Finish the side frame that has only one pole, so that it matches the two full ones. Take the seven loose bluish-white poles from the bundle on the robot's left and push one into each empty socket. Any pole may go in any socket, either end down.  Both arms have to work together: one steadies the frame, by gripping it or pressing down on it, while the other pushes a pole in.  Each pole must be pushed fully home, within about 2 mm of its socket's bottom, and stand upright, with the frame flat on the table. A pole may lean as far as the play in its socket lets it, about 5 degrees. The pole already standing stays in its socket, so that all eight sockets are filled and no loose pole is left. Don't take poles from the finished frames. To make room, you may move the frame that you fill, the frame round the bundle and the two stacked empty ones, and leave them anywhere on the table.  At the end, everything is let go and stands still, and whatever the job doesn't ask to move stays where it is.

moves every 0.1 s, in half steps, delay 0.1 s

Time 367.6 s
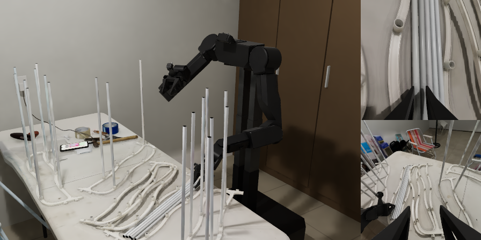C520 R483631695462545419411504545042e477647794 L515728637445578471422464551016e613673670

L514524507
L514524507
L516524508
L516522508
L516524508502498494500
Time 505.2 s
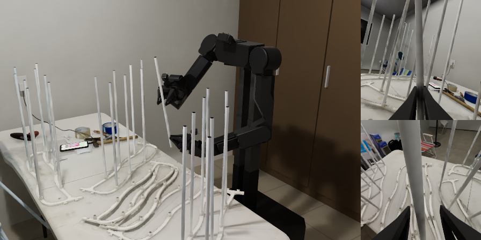C520 R477641684462546420411504545042e488658788 L487688697409459502512476596010e603679685

R507502490501500503460
R506500492501500503473
R501498496501500503490
R499498497501500503491
R501498498499500502491
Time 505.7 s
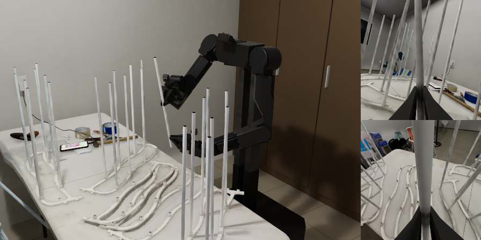C520 R479642682462546420410503544010e488658787 L487688696409459502512476596010e603679685

hold
hold
L499498502499500502514
L499498502500500500514
L499500502500500500512
hold
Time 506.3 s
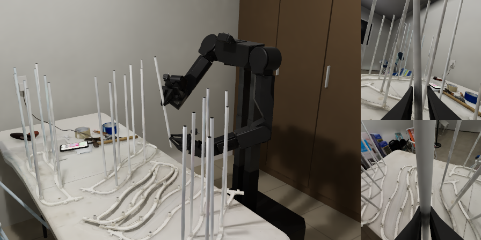C520 R479641682462545419410502544010e488658786 L487688696409459502512477596021e602679685

R498502503
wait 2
L503502499
L507504500
R498500503 L522512500499500497500
R498500503500502500491 L535520502
R491500528496512502491 L530528506497502491500
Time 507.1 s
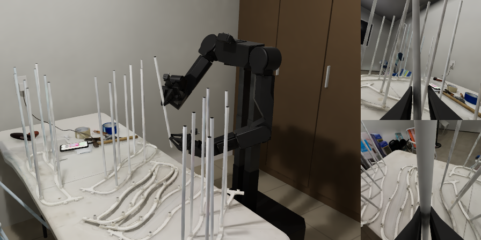C520 R479641682462545419410502544010e488659787 L487688697409458501512476596022e603679685

R484498549491520503491 L519534511493504486500
R490504568489524502491 L508528506490504486500
R482500577486528503491 L502522501493502486500
R491498557489518502491 L504516498493502488500
R487498559491520503491 L502512501494502491500
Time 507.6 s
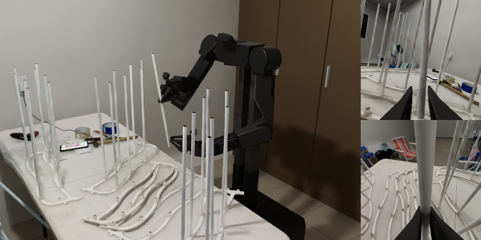C520 R475641694445537425420504560010e494663794 L487693701406468505513478597022e604680686

R480496569488526504491 L498516503492504490500
R487500559489520502491 L499514502494502491500
R487506559490522501491e542524531 L494512501492502490500
R479502568489530502491 L491514503492502487500
R487508552492522497491 L493506500493502493500
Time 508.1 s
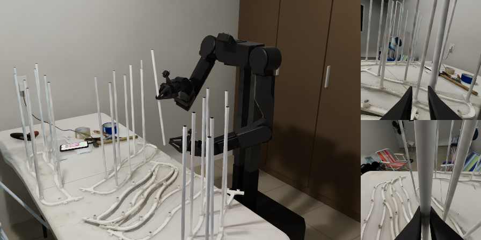C520 R469641709429528436435506575010e501667802 L485697703403477509513480597022e604680686

R492510545492522497491 L492504502494502494500
R479506560489532498491 L488508507492504490500
R491514542493520496491 L491504506494502494500
R491512542492520497491 L488502507494502494500
R483508558489530498491 L485508512495504489500
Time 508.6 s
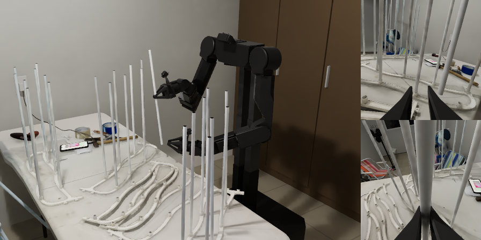C520 R465643722416525451452511587011e509672806 L483700704402486512514484598022e602679685

R488514543493522496491 L489500509497504493500
R494518542492522497491 L486502510496502492500
R492520559490532501491 L483510515493504486500
R496536570489536498491 L469516528490506479500
R499538569489536498491 L460520531488508475500
